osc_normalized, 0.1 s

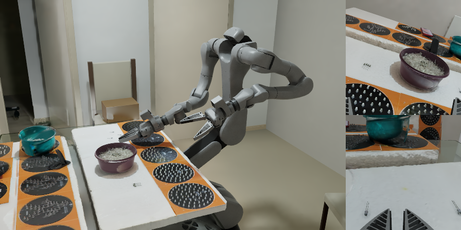R 631 -21 76, 90 -20 -39, -20 -98 2, 15. L 364 264 204, 93 0 -37, 12 -95 29, 119. Camera 977 1675 840, -33 -88 -34, -94 35 0

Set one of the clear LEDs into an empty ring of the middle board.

[0.017, 0.002, -0.010, -0.014, -0.019, -0.032, 0.75, 0.000, 0.000, 0.000, 0.000, 0.000, 0.000, -0.99]
